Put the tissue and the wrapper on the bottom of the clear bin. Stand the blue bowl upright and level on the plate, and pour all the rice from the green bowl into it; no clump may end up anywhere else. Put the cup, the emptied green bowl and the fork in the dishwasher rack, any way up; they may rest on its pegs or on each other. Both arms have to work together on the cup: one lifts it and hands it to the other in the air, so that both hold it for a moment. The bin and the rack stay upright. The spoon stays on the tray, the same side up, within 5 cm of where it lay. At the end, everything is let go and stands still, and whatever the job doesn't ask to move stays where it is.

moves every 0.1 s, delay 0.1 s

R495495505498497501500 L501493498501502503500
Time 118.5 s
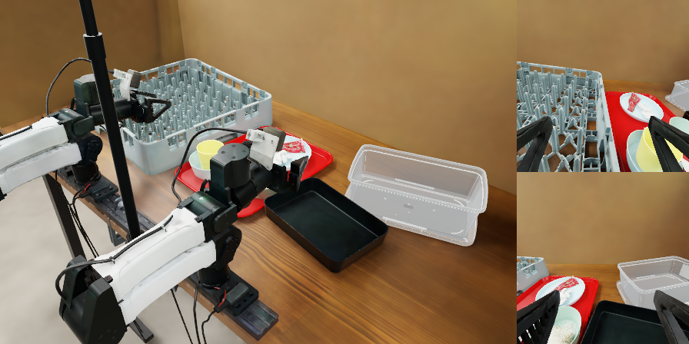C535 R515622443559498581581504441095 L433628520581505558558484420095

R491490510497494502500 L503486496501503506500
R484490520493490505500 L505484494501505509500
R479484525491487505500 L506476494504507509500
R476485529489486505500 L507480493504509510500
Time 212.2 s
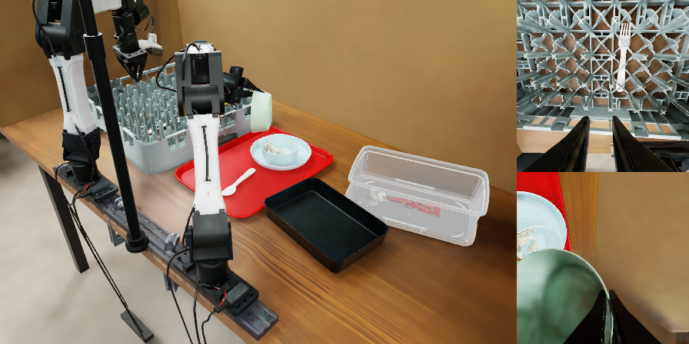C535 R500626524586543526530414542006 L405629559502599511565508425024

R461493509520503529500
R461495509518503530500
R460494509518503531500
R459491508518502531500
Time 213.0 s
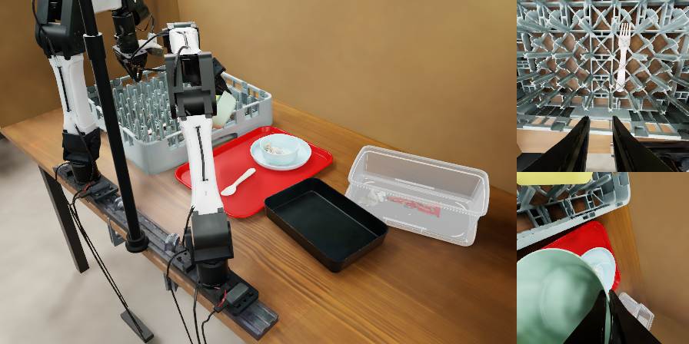C535 R477628527556574537572435522006 L405629559502599511565508425024

R456494516513501532500
R455496520512501532500
R455500522511501532500
R454507522509501532500
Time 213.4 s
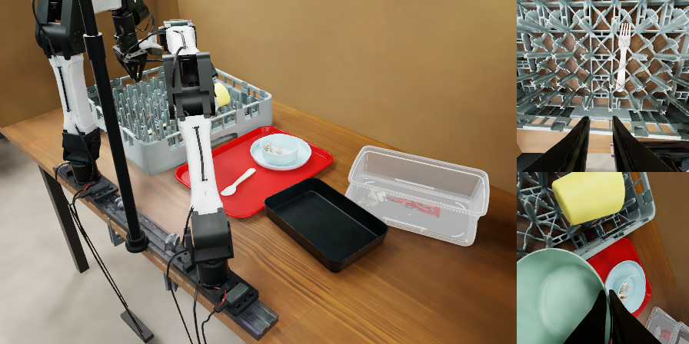C535 R464631531532584545589458516006 L405629559502599511565508425024

R454509521508500532500
R453508520507499532500
R457510516506499532500
R462516511503499530500
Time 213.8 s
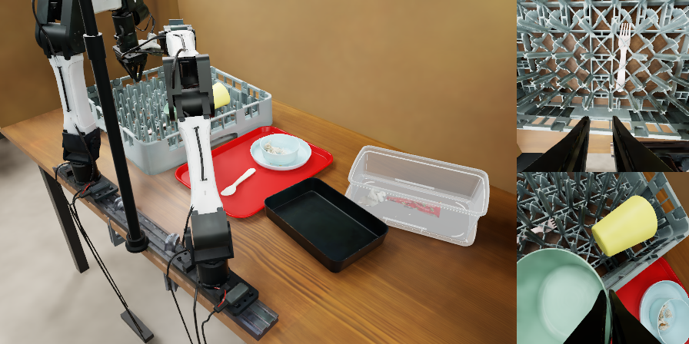C535 R452634539507584554598483514006 L405629559502599511565508425024

R471515504500499524500
R481509502500500519500
R489506502500500515500
R494505500500500513500
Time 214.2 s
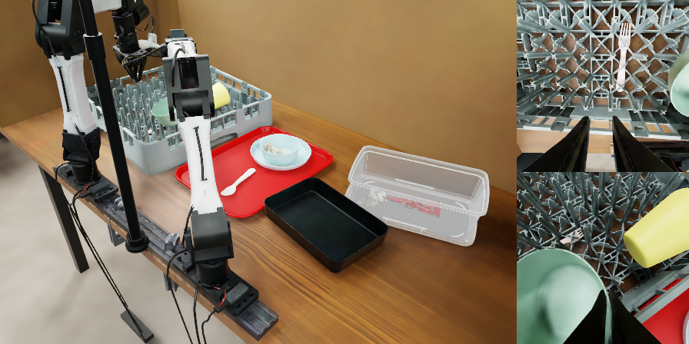C535 R446642540493584554599500514006 L405629559502599511565508425024

R496505499500500511500
R497504497499500509500
R499502496499500507500
R500502497499500506500
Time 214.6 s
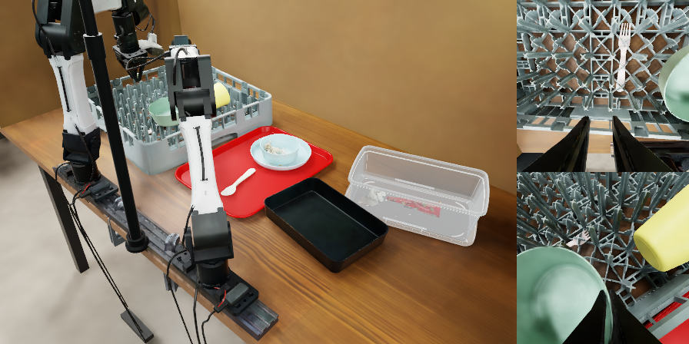C535 R444645541486583554599508514006 L405629559502599511565508425024

R501504497499500506500
R501505497499500506500
R502505496498500504500
R502504495498500503500
